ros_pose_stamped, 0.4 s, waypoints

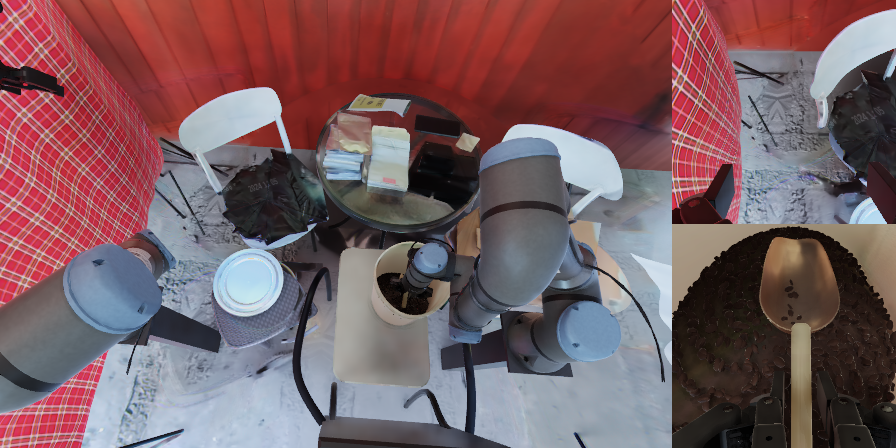R 150 -251 -154, -6 2 -100, -25 -97 0, 24. L 379 633 429, 49 1 -87, 2 -100 0, 87. Camera -141 -25 946, 44 2 -90, 7 -100 1
right_pose: {position: {x: 0.1497, y: -0.2513, z: -0.1543}, orientation: {x: -0.992, y: 0.124, z: 0.032, w: 0.004}}
right_gripper: {position: 0.0238}
left_pose: {position: {x: 0.3789, y: 0.6334, z: 0.4292}, orientation: {x: -0.967, y: -0.009, z: -0.253, w: 0.002}}
left_gripper: {position: 0.0873}

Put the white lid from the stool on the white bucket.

right_pose: {position: {x: 0.1497, y: -0.2514, z: -0.1349}, orientation: {x: -0.992, y: 0.124, z: 0.032, w: 0.001}}
right_gripper: {position: 0.0319}
